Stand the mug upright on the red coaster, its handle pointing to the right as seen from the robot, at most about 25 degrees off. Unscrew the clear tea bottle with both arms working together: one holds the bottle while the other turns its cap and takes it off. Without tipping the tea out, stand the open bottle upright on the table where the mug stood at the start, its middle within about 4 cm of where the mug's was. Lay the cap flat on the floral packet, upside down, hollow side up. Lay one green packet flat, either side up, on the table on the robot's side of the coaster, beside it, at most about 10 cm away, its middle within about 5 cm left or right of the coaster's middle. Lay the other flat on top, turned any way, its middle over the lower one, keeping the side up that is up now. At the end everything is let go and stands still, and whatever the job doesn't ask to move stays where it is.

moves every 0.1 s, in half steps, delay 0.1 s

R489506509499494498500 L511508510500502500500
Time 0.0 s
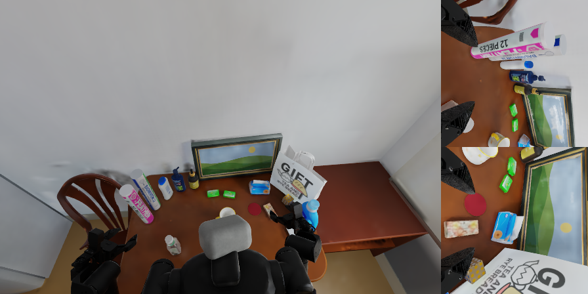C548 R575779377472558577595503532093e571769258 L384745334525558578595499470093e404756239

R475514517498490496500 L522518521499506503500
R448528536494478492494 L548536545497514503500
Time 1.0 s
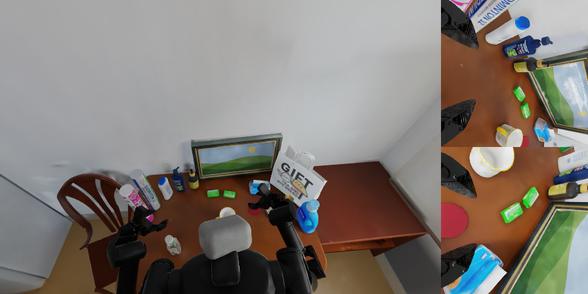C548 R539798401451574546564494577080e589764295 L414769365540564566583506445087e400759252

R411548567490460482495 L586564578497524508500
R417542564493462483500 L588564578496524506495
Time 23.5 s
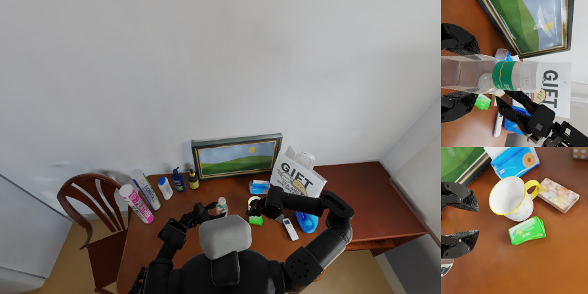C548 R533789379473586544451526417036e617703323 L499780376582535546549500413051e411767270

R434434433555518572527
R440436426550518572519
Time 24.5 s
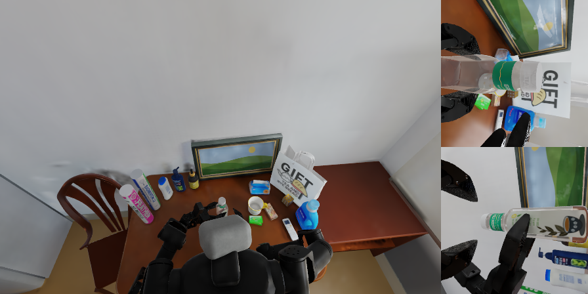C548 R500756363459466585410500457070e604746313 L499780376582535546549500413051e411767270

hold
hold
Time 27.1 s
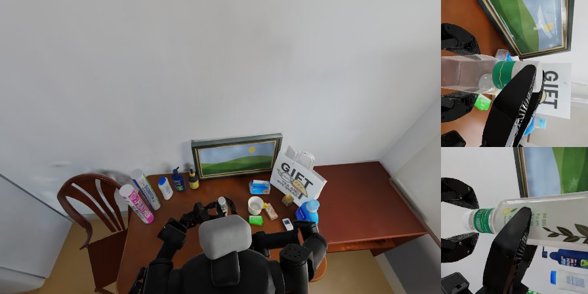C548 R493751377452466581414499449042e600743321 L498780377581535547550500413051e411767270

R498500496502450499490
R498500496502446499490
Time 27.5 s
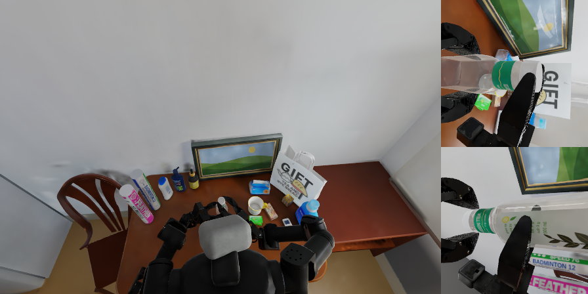C548 R492751376425466557440499420042e605735323 L498780377581535547550500413051e411767270

R500500496502446499490
R501500497502448499490e488480527
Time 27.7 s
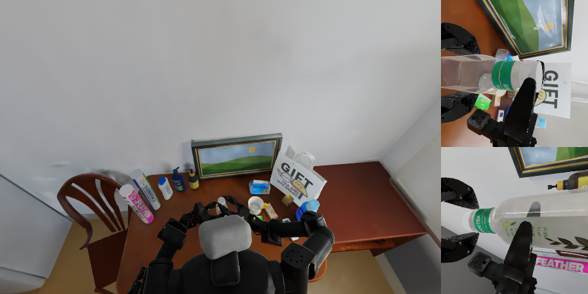C548 R491751375415465540458499409042e605732325 L498780376582535546549500413051e411767270

R501498497502448499490e483484527
R501496497502446499490
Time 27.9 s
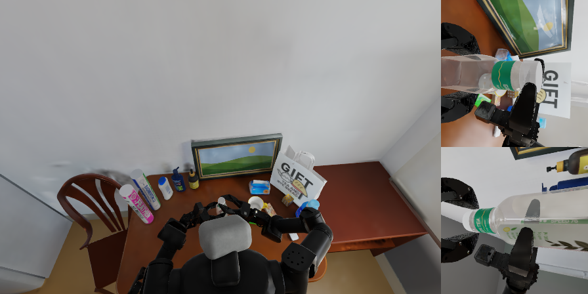C548 R491751374409465523476499403042e603730328 L499780376582535546549500413051e411767270

R501494497502442499490
R501492497502442499490
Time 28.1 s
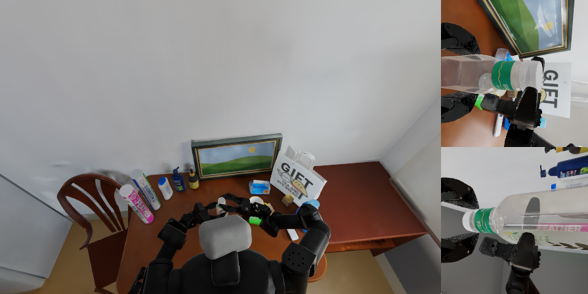C548 R491751374406465505495499400042e601729332 L499780376582535546549500413051e411767270

R502488499503444501490
R500486500503452501490
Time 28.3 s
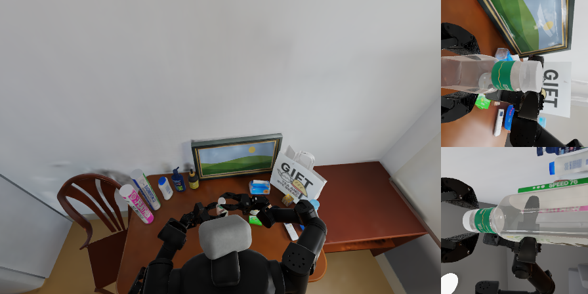C548 R492750373408466484518499402042e596728335 L499780376582535546549500413051e411767270

R499490503502468499490 L497500503
R500492504502480499490
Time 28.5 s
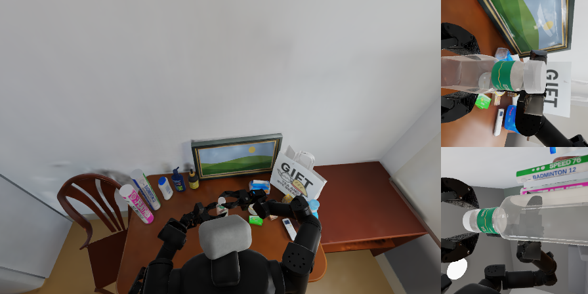C548 R492749372411466469533500406042e591728338 L499780376582535546549500413051e411767270

R500496504500490500490
R500498504e498508496
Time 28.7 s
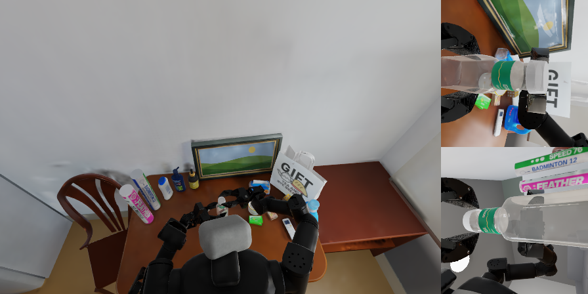C548 R492748372414466463540500408042e589728340 L499780376582535546549500413051e411767270

Re504508494
hold
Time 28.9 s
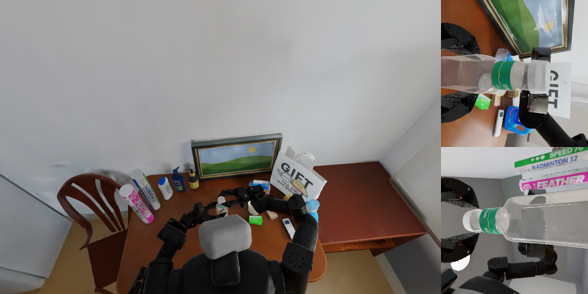C548 R491748372414466462541500409042e588729340 L499780376582535546549500413051e411767270

hold
hold
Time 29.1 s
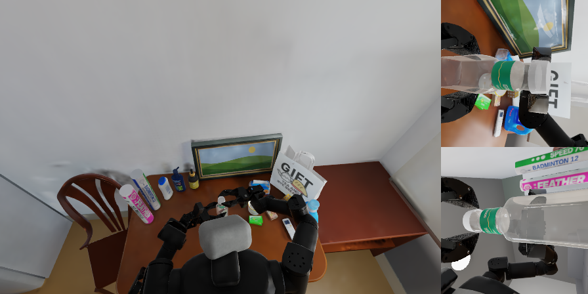C548 R491748372414466462540500409042e589729339 L499780376582535546549500413051e411767270

hold
R501494502
R501486502
R515474504486508502490
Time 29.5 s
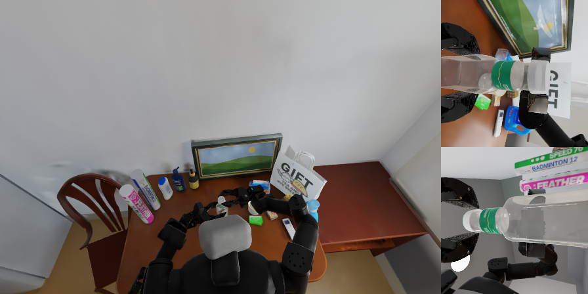C548 R491748373414466463540500408042e590729339 L499780376582535546549500413051e411767270

R530466509471512504490
R557482506446520506490 L504510500
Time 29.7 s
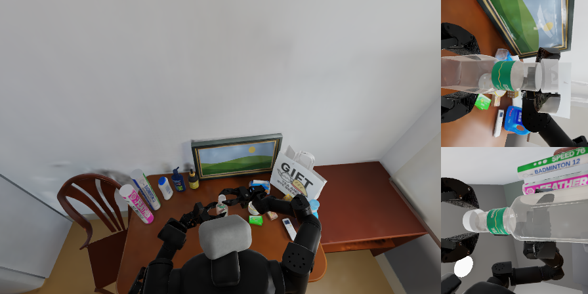C548 R494745374413463469536493407042e594727337 L499780376582535546549500413052e411767270

R571494509427528507490 L509518501
R580524503416530508490 L519540503
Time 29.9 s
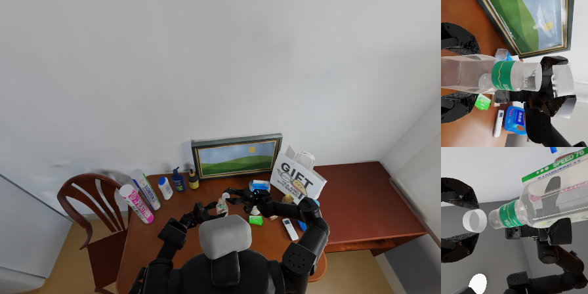C548 R500743376411455487527473408042e602725332 L499781377582534546549501413052e411767270

R577538502411532510490e587492399 L526554504
R575552498408534509490e578488397 L528568503
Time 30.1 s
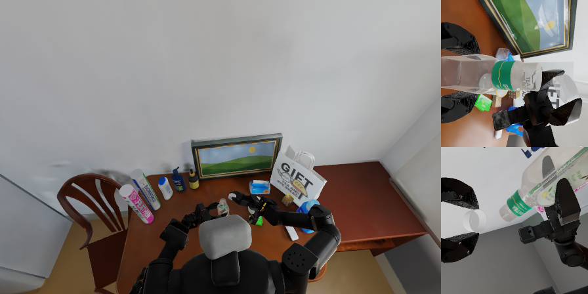C548 R508746378413453513518445418042e612723323 L501785377582534547549501413052e412768270

R575554498411536510490 L528570503
R573556497411534510490 L518568501
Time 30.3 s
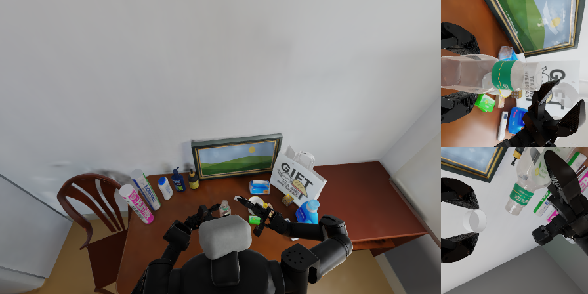C548 R517752379418460540509421440042e620722312 L504792378582534547549501413052e414769270

R570560496411534510490 L513560499
R571556498413534511490 L504546500
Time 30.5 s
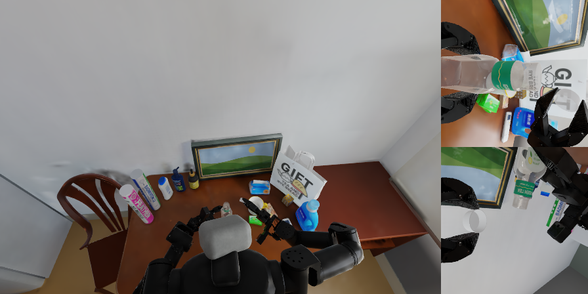C548 R525759380426475562506405469042e625717304 L505798378582534546549501413053e416769270

R571554498414532513490 L502534499
R572552506422532527490 L500520500
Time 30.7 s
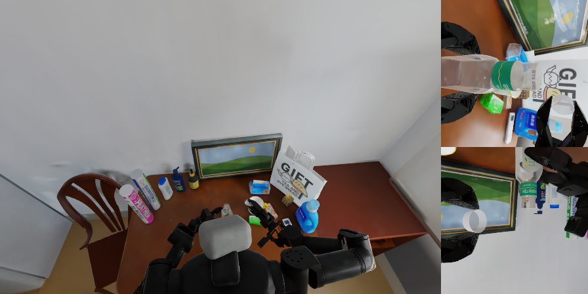C548 R533767380436496576507400501042e629711296 L506802378582534546549500413053e417770270

R574546516432534540490 L500514500e511504495
R577554523443534555490 L502506499e511504495
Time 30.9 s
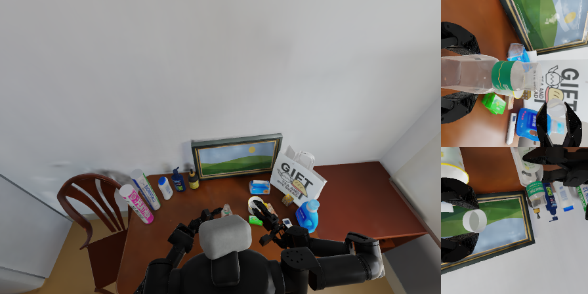C548 R541774381445512583521407528042e631707291 L506804378582535546549500413053e417770270

R585556531452540566490
R592570532453542568490
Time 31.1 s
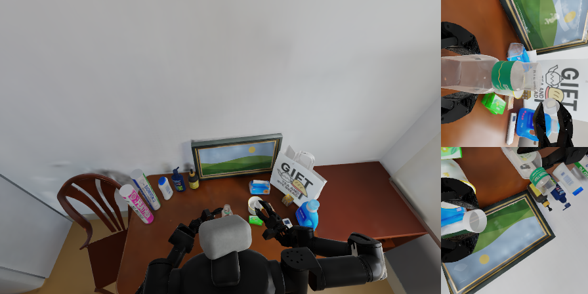C548 R549778383453518586547422542042e631707291 L506804378582534546549501413053e418770270

R589574529454540570490 L497504499
R589576529455540567490 L497504499
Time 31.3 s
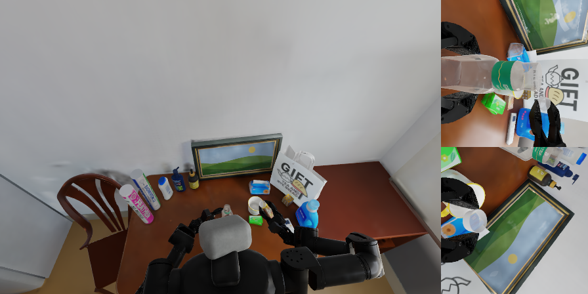C548 R558785387461522589572446544042e630709292 L506804378582534546549501413053e418770270

R583580525456538565490
R562586517467528549490
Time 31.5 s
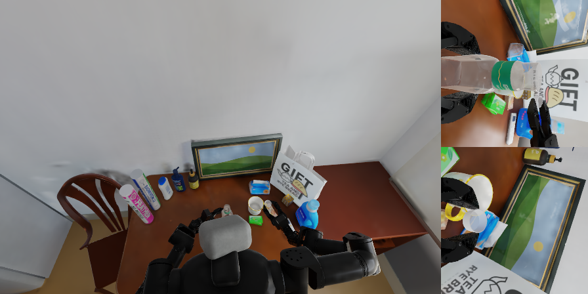C548 R567793390468528591589475539042e629712295 L506804378582534546549500413053e418770269

R543592510477518534490e483556512
R519594503487508516490e478566509
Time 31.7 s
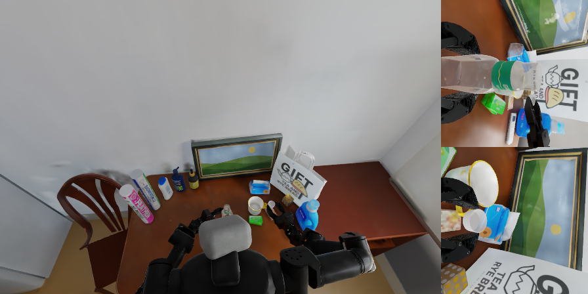C548 R573801392471532590594494532042e628717297 L506804378582534546549500413053e418770269

R510590498495504504490
R500572496
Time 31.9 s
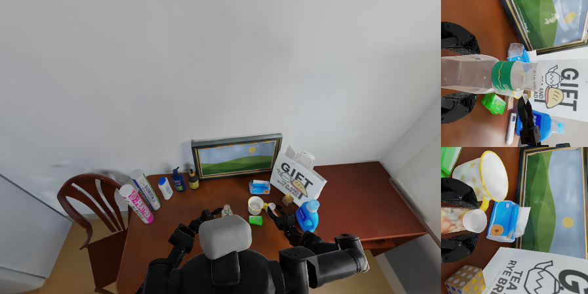C548 R575810393472534590595500530042e625723298 L506804378582534546549500413053e418770269

R502552499
R500530500
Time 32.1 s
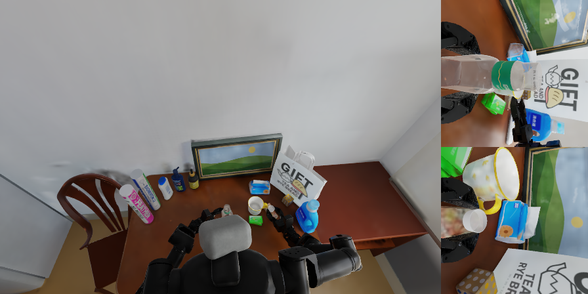C548 R575817392472534590595500530042e623728299 L506804378582534546549500413053e418770269

R499518498
R499508498
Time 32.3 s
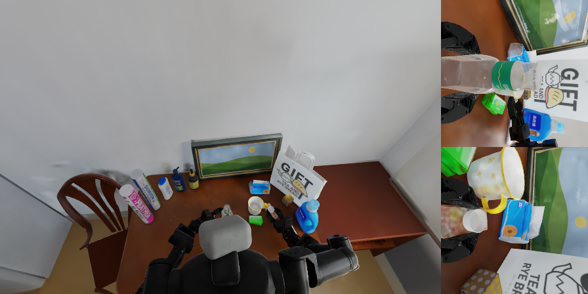C548 R575820393472535590595500530042e622730300 L506804378582534546549500413053e418770269

R499504498
hold
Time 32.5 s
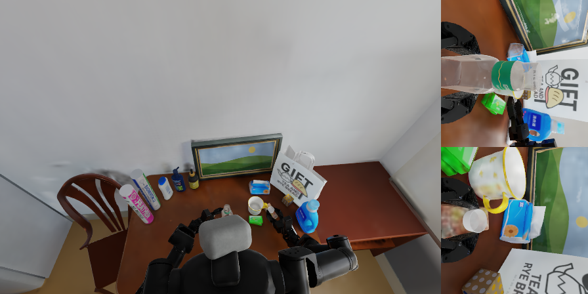C548 R575820392472535589595500530042e621731300 L506804378582534546549500413053e418770269

hold
hold
R498500501500500500524 L500500500500500500532
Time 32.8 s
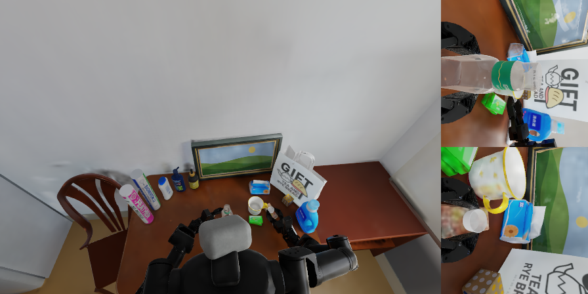C548 R575820392472535589595500530042e621731300 L506804378582534546549500413053e418770269

R500500500500500500524 L500500500500500500532
R500500500500500500521 L500500500500500500528
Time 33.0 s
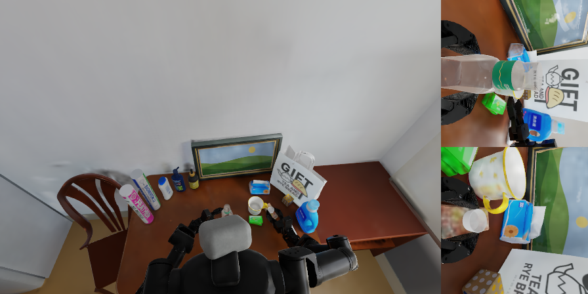C548 R575820392472535589595500530049e621731300 L506805378582535546549500413063e418770269

R500500500500500500509 L501494502502500499513
L501494502
